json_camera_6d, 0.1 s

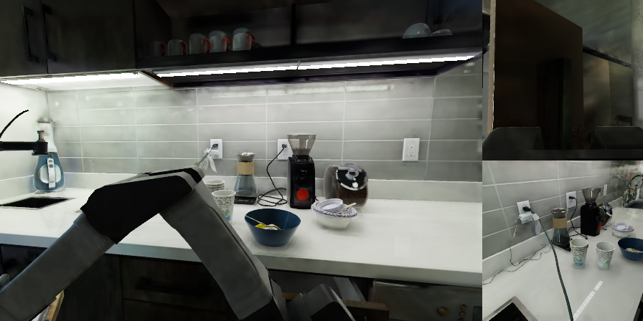R 131 387 428, 49 57 66, -10 79 -61, 12. Camera 315, -1 -99 -11
{"arm": {"position": [0.131, 0.387, 0.428], "rotation": [0.863, -0.231, -0.449, -0.105, 0.789, -0.606], "gripper": 0.012}}

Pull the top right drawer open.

{"arm": {"position": [0.120, 0.393, 0.375], "rotation": [0.855, -0.237, -0.461, -0.123, 0.771, -0.625], "gripper": 0.000}}
